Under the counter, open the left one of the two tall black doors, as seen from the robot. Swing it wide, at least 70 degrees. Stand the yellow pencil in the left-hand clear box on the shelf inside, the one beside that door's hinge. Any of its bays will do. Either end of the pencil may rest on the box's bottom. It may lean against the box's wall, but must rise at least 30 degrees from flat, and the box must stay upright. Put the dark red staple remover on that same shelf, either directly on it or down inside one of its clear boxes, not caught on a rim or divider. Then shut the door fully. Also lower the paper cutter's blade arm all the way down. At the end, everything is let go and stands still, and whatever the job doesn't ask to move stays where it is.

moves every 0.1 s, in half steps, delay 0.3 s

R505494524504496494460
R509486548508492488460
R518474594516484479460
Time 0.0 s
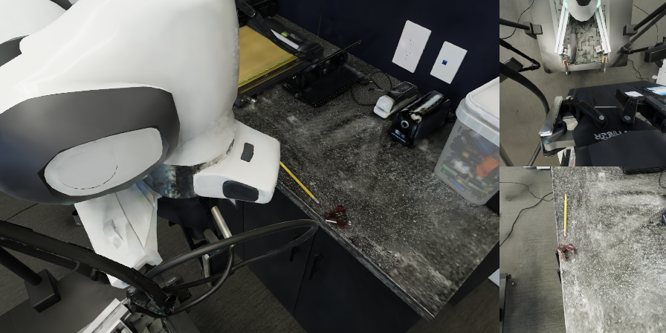C550 R478608309492600500443495582088e388522239

R523462628520476473460
R524452655525472469460
R527448669527470469460
R528446676527470470465
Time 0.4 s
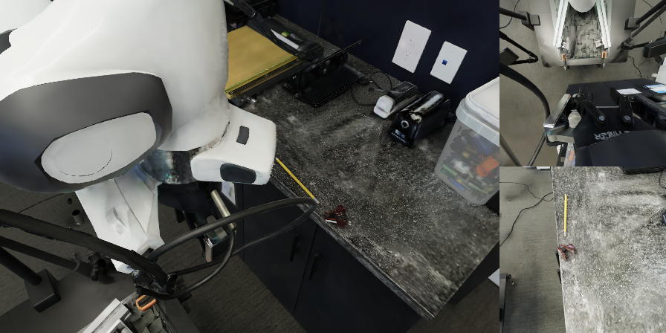C550 R480606315498600504440496580062e388521239

R527448678528470472475
R521448680527470475484
R515448680528470477493
R506448681526472479500
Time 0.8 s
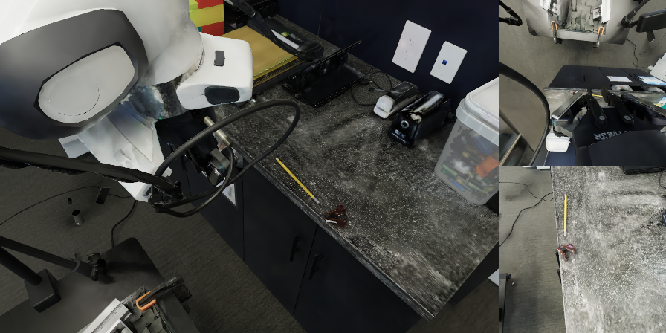C550 R483599339515597517429498570026e391520241

R503448683527474481500
R496448683526474484500
R494448684527476486500
R493448684525476488500
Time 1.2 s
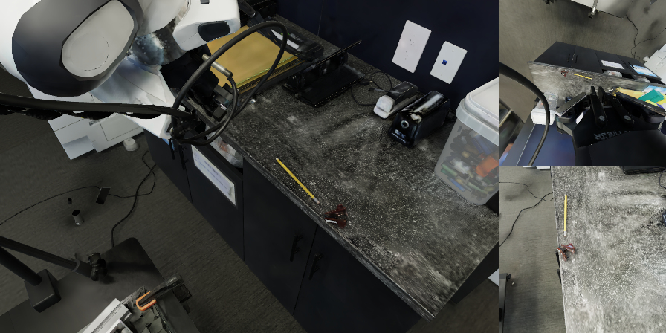C550 R485592360524592531421500561014e397518246

R491450687525478488500
R490452690525478488500
R490454690525478486500
R488458690525480486500
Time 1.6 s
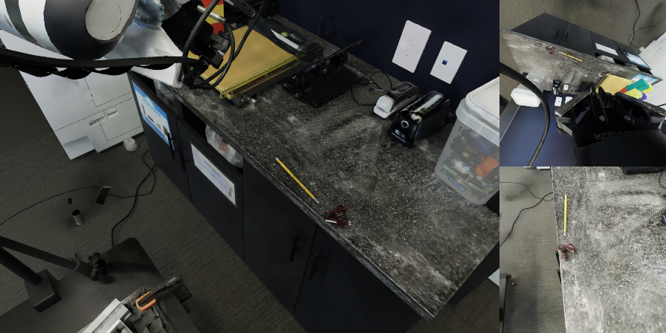C550 R483584388528584547414500551014e405517257

R489460692523482487500
R489464686524486489500
R490464683522486492500
R494470654519490493500
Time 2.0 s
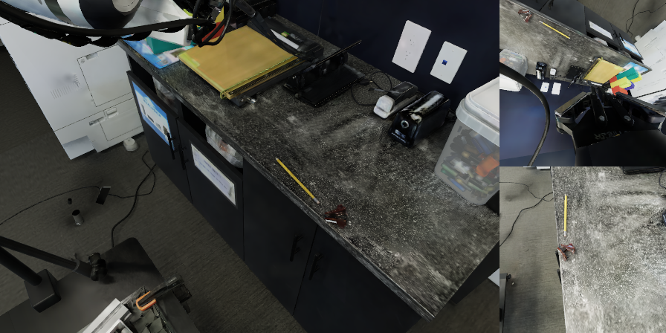C550 R479578414527575560409500541014e414519269

R497472627518492496500
R503478587512496498500
R505482554507498497500
R507484529
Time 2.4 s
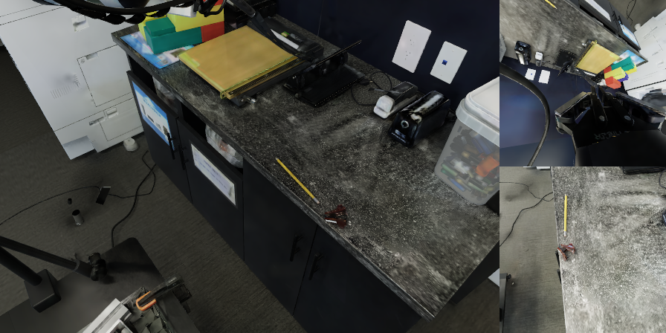C550 R476575436526568569406500535014e422523282

R505484519
R503486514
R502488512
R502494510
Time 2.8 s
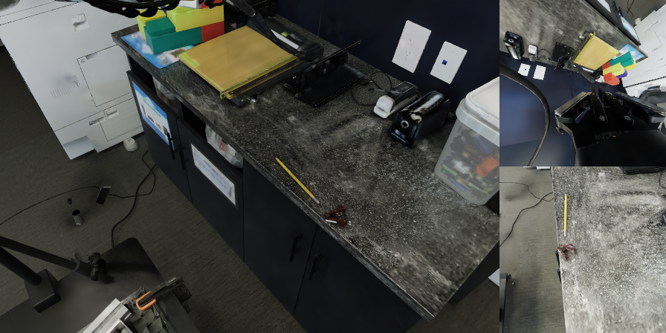C550 R476574443525566571406500533014e425526287

R501498508
R501500504
hold
hold
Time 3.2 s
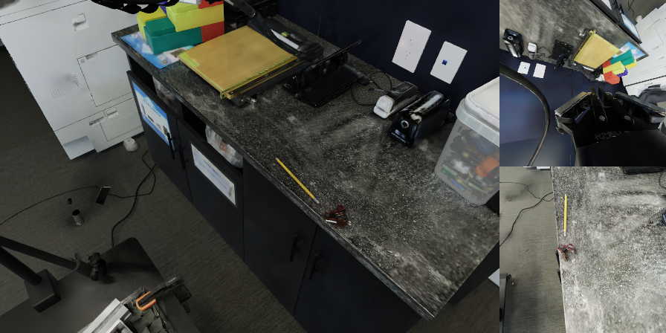C550 R476572444525565572406500533014e425526288

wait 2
R512510519
R522520541502502499500
R539540581506502498500
R555556616508502499500
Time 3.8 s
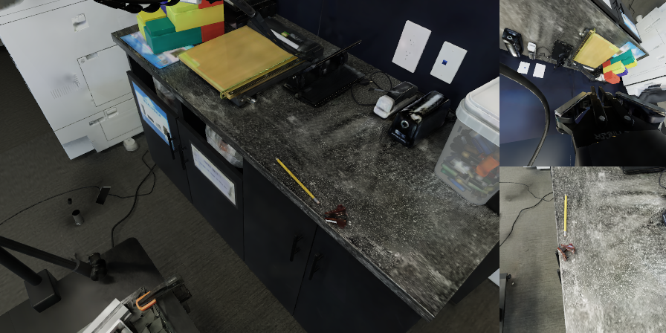C550 R477572445526564572406500533014e426527289

R565566644510500498500
R574570662510500498500
R565566649510500498500
R555560629510500498500
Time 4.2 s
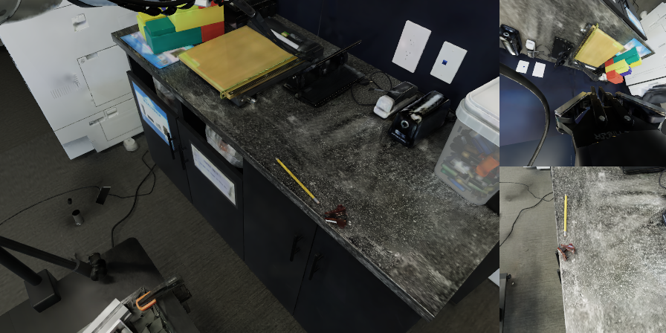C550 R480576451527564572406501535014e429531295

R528554579
R506548538501500497500
R484544504499498498500
R472544483496498501500
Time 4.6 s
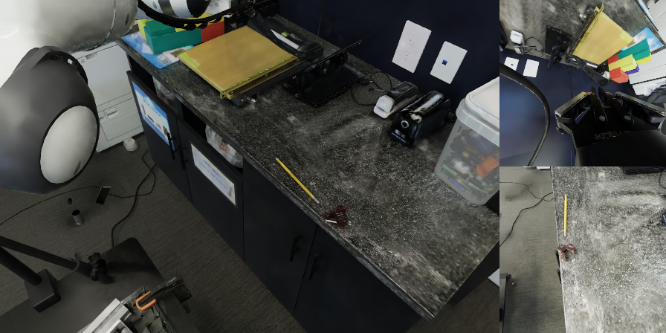C550 R489589472527560575406499535014e437549313

R457564461493496503500
R447584443489496504500
R439602429485496506500
R437608419483496506500
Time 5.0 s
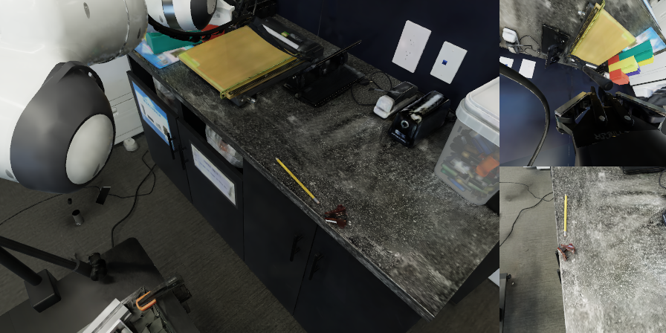C550 R488595476527559576406500534014e437555317

R440612416481498507500
R444612414481498507500
R449614417481498507500
R453616420479498506500
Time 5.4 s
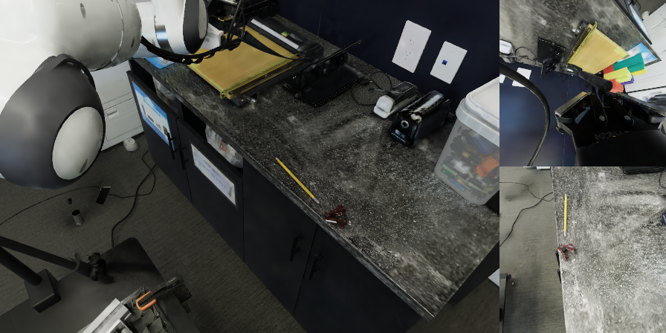C550 R480609472524563574405500530014e436553316

R458618424479498506500
R462618429479498506500
R469618435481500505500
R473622444482500504500
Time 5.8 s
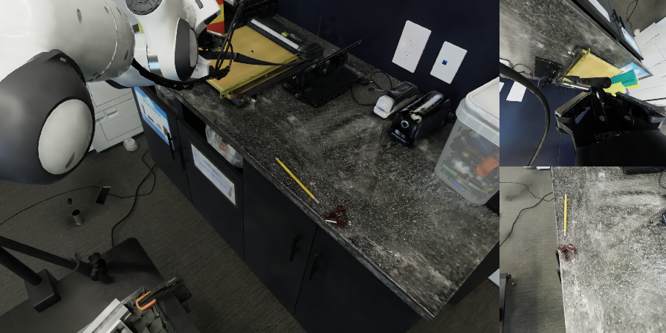C550 R471629464520570568404500528014e434551316

R479614455487500505500
R482604464489500504500
R488590473493500503500
R492578478494500502500
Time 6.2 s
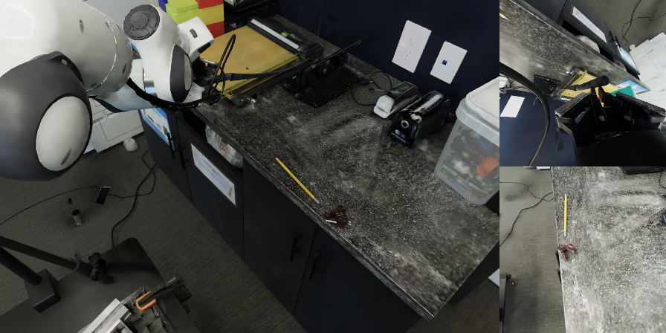C550 R465646457517577561404500527014e433552318

R495560481
R496548484
R500538487499502503500
R500534489
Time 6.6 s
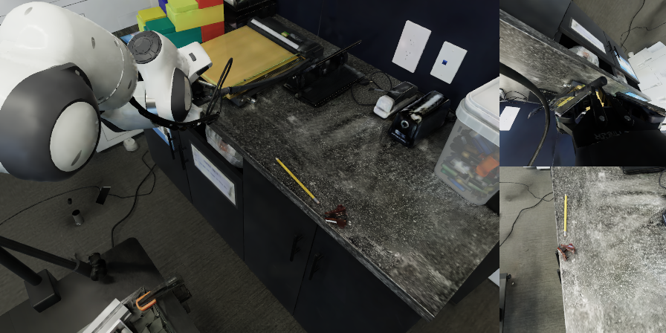C550 R463660454516580558403501526014e432557321

R501532491
R501532491498502501500
R502524493
R503520492
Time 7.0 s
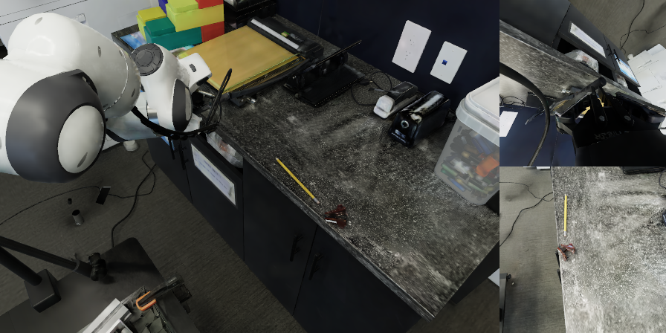C550 R462667453515580557403500526014e432560322

R503520492
R503520492
R503520492
R503520492
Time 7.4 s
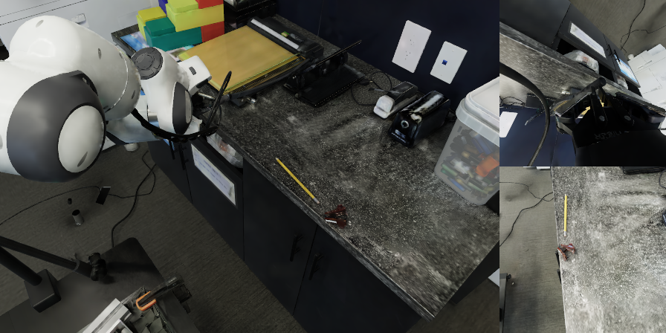C550 R462668453516580558403500526014e432560323

R503518492
R503518492
R504496482494502502500
R502474471493504503500
R509438443487508505531
R514402413483512506531
R540412374481518507528
R557438340482520509519
R568482318483522511510
R574514310485524512500
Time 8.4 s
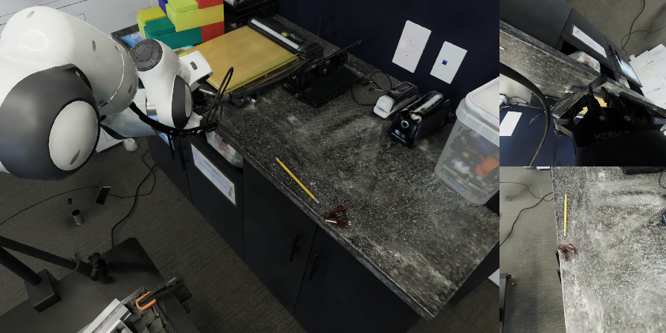C550 R464662450517582555404501529030e432556320

R572528312487524511500
R570528322491522510500
R570524328493522509500
R571520332493522509500
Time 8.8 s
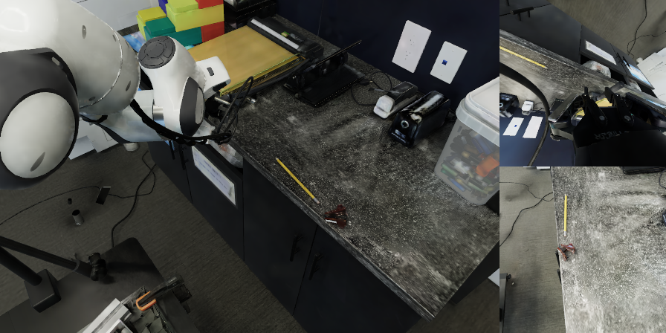C550 R478660430521586546408501539045e435545310

R573520336494522507500
R573522338494520507500
R573536348495518504500
R575550358497518503500
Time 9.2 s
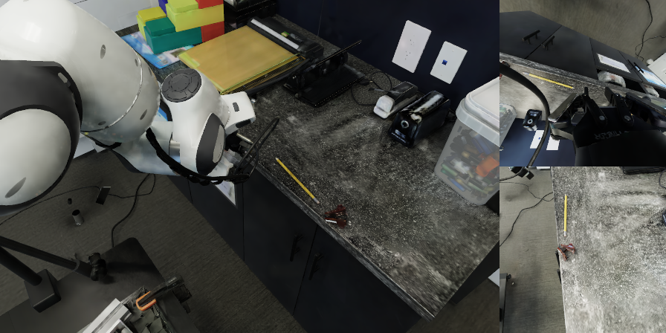C550 R492667407523589540413500550045e440541303

R575576382500518500500
R575598403504518499500
R570626435505516496500
R568644459507516495500
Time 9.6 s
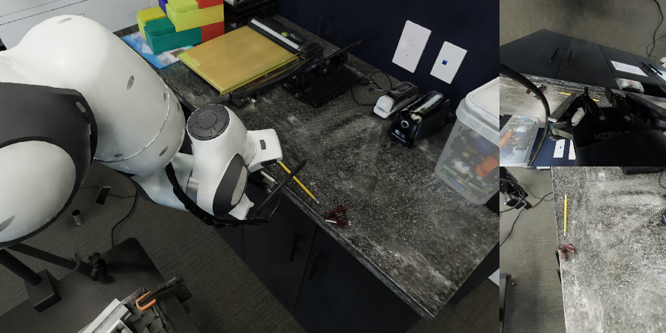C550 R504673388525590534419500558045e444540299

R568650483508514493500
R570648499510512492500
R562622506509510490500
R555596509507508491500
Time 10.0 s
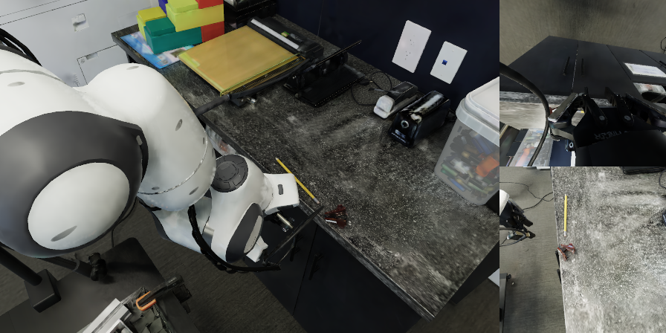C550 R515692374530590533426500567045e452551304

R540554510506506493500
R530520510504504494500
R521496509503504497500
R515486505
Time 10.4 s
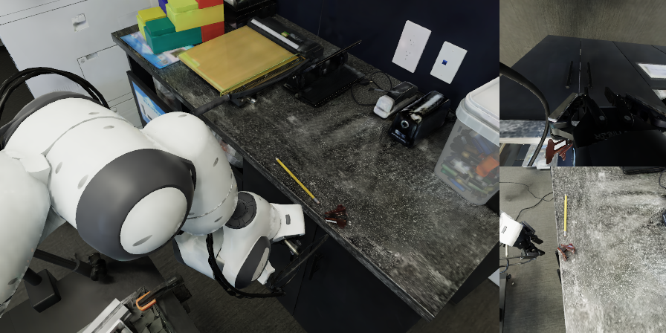C550 R522712372533588534429500570045e459568311

R511486502
R507490497
R505492496
R501494497
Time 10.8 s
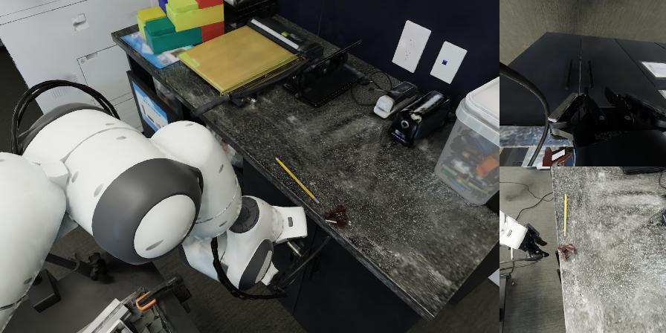C550 R525714374535587535429500571045e460573313

R497494499
R496494500
R496494500
R495496498
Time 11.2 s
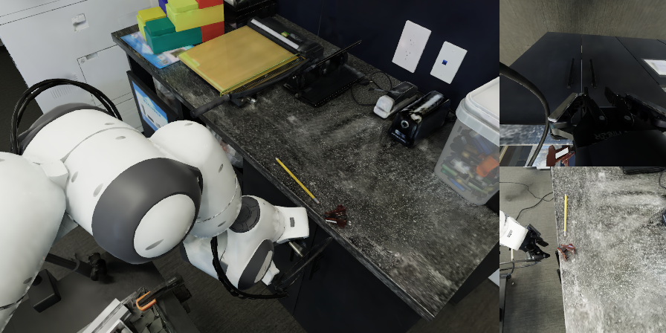C550 R526714374536587535430500572045e460573313

R496498495
R495500493
R495500493
R496500495
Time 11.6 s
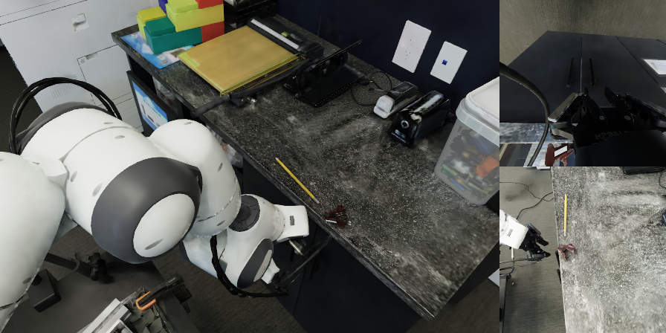C550 R526713374536586535430500571045e460572313

hold
hold
hold
hold
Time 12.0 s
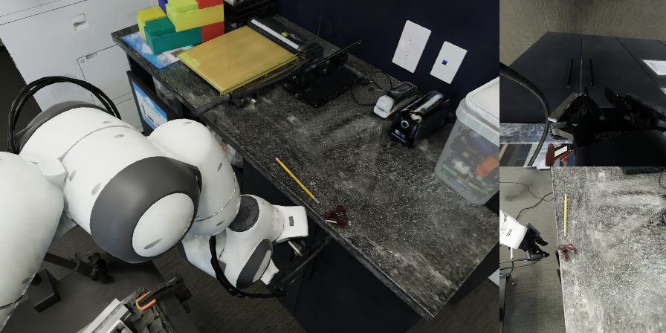C550 R525713374536587535430500571045e460572313

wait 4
R507514508
R512530515
R521550526
R529570536
R532576539
R534576539
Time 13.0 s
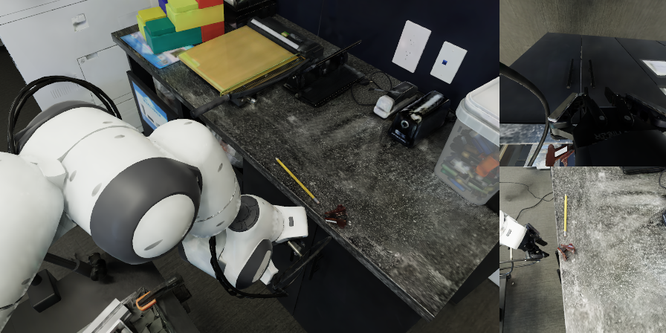C550 R525713374535587535430500572045e460573313

R532570535
R532562533
R527546526
R520534520
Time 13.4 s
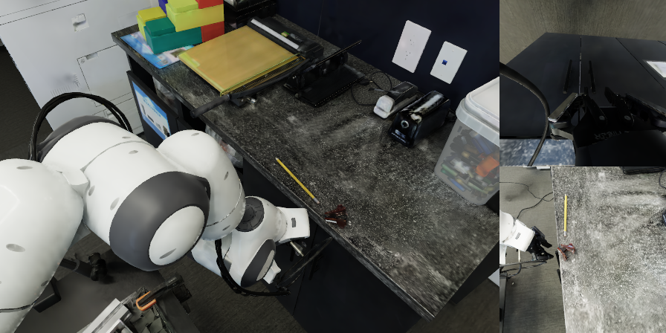C550 R527721377535587534430500572045e461579314

R516524515
R511518513
R511516511501500497460
R508518510501500497460
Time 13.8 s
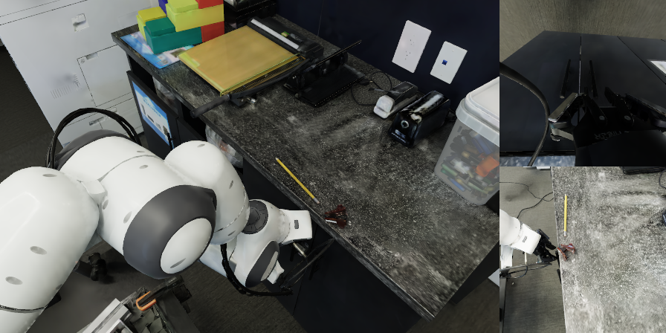C550 R529725379535587534430500572045e463585314

R507516508499500498460
R505514507499500498467
R502508506500500500477
R501502504500500500486
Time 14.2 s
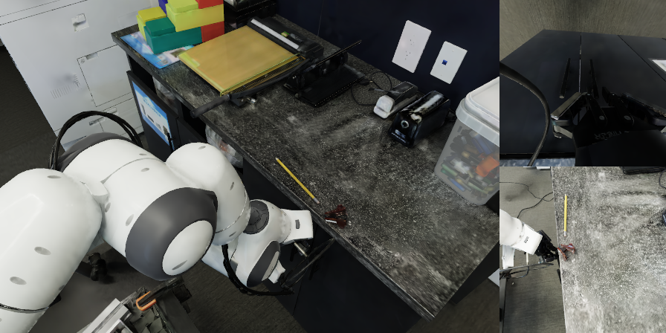C550 R530726380535587535430500572033e463586315

R500500504500498500488
R500500504500498500488
R500500504500498500488
hold
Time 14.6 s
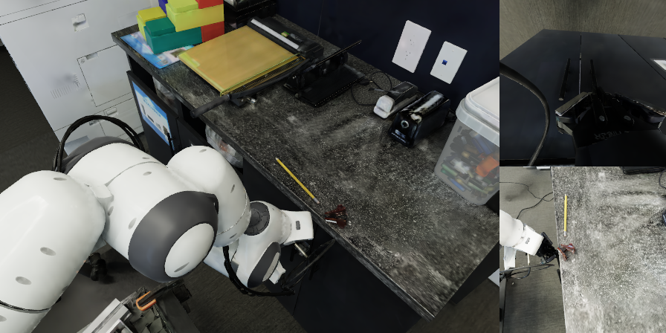C550 R531728380536587535430500572012e463588315

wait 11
R485500495497502503490
R474500486494504507490
R453502477489508511490
R434502467485512516490
R411502457481514522490
R394502450478514526490
R380502447478516526490
R370502449478516526490
R363502453481516524490
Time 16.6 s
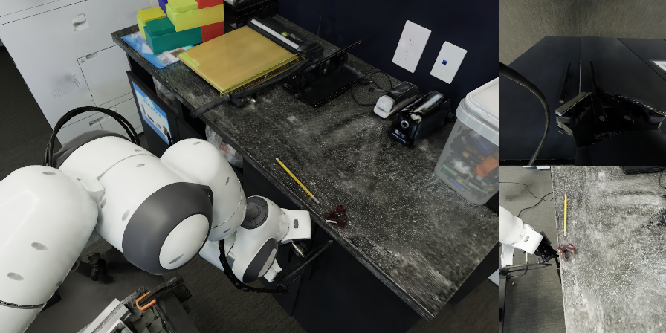C550 R528728378533590530434500575012e461585316

R360502459484514521490
R359502467487514518490
R360502474489512517490
R368502479490510514490
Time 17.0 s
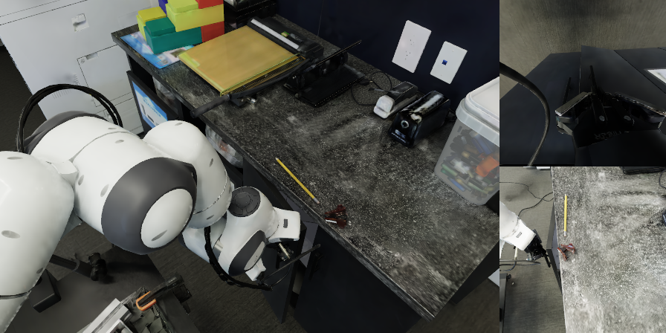C550 R517728373527594520440500580012e456578318

R377502485492508512490
R403502492493506509490
R428502495495504508490
R448502498496502506490
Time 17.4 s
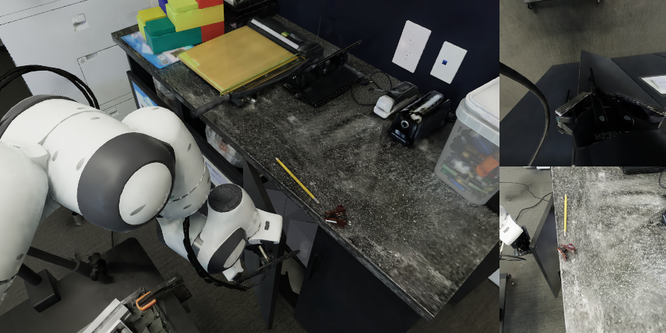C550 R504728370522596515445500583012e450573320

R461502500
R466502500499500503518
R466502500499500503518
R466502500499500503518
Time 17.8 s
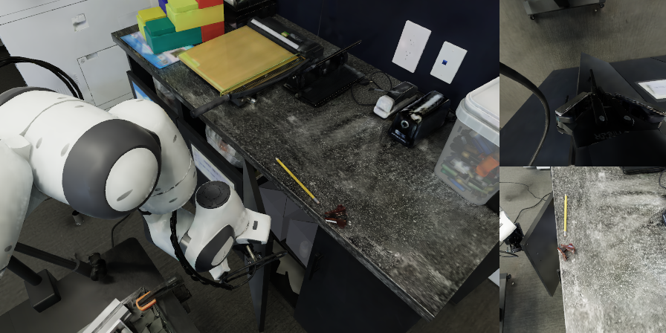C550 R498728369521597513446500584012e447572322

R475498497499502503510
R486494492
R496492491
R502490493
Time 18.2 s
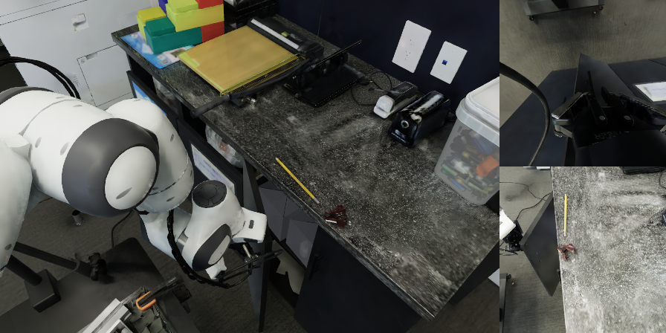C550 R495729370520597513445500584029e446572322

R503490492
R504488494
R505490496
R505492496
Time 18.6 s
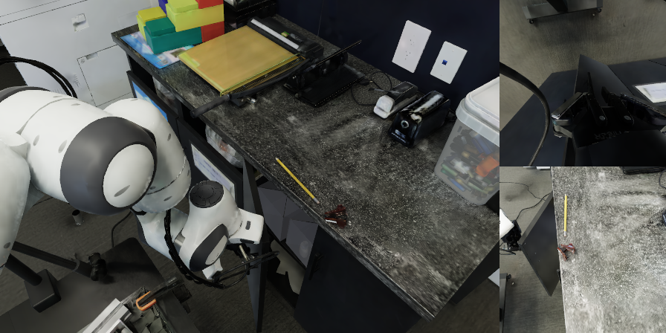C550 R493729370519597512446500584030e445572323

R505496496
R503500497
hold
hold
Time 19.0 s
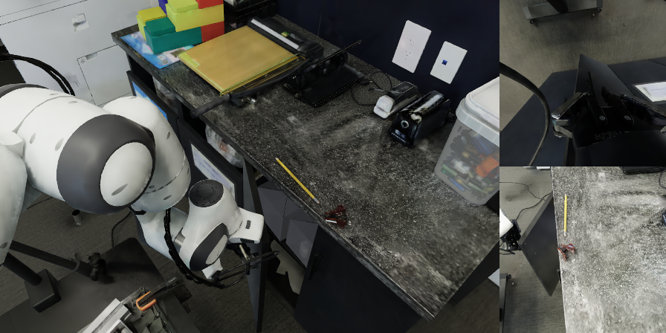C550 R493728369519597512447500585030e445571322

hold
hold
hold
hold
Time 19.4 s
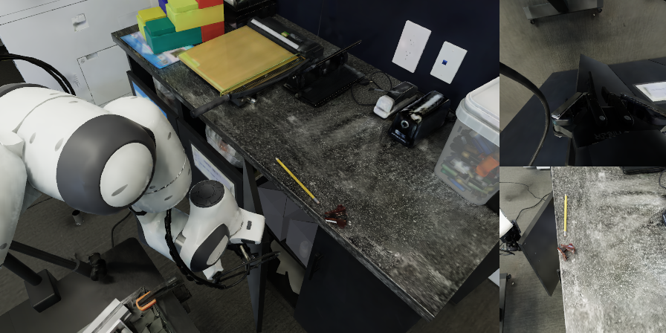C550 R494727369519597512447500585030e445570322

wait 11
R501476502500502500500
R503452501498504501500
R504404499499508503500
R502360495497512503500
R501324487497516503500
R496304478496518506500
R529330487495530510470
R562362496495542515470
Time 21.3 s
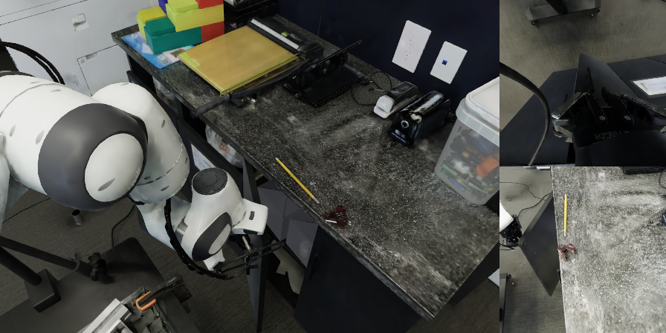C550 R496718371519598511449500586030e444563319

R600420509496550517473
R623470526496554518482
R601532530497544514491
R573578530499532509500
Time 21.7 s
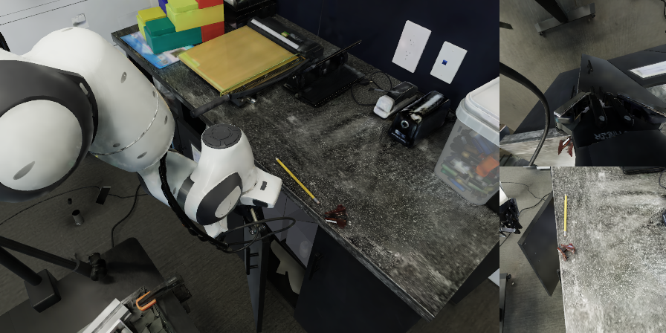C550 R500696371516598507458501591018e439547310

R531602525500520506500
R500606522501512504500
R481574522503510503500
R476542522505510502500
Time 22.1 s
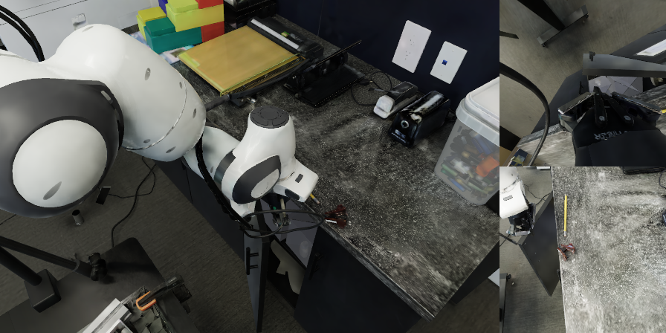C550 R516693372510600501480501598000e445551311

R474516521506512500500
R470502518506512500500
R461498517506516500500
R453498511505520502500
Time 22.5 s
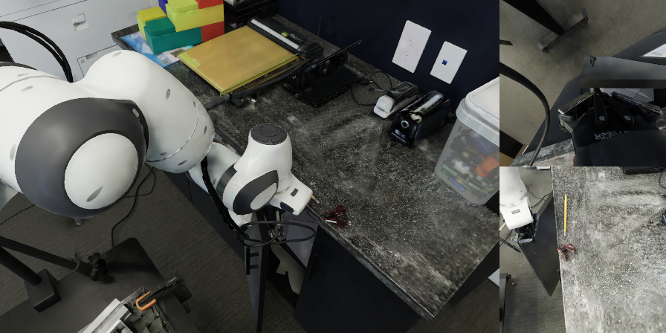C550 R513705372507600498484503599000e447559315

R441498507506526504500
R434496506504528505500
R429492505504530505500
R427490506504532505500
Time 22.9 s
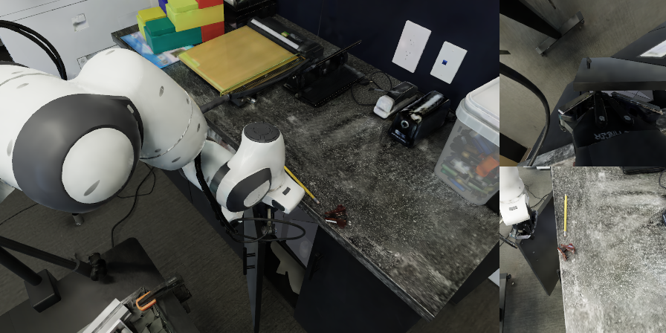C550 R509705374506600498490502599000e445559316

R428488508503534503500
R431486509503534503500
R433486510503534501500
R434486512503536501500
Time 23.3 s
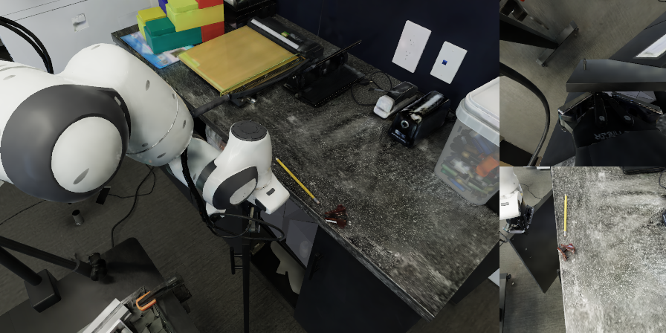C550 R500706376503600498503501600000e441558318

R435488514503536501500
R435488516503536501500
R437488520503536501500
R438488521502536499500
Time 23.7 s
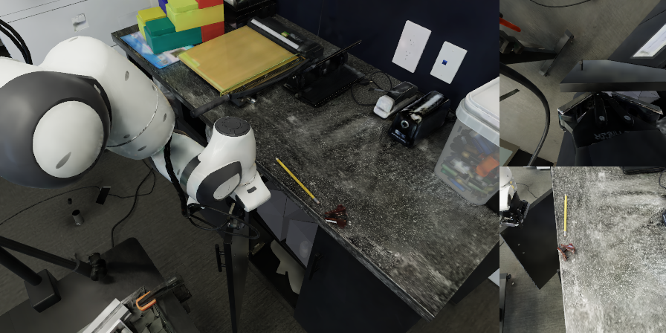C550 R491706379502600498519501598000e436557319

R441488524502538499500
R442488526503538501500
R443490530503538501500
R446490533503538501500
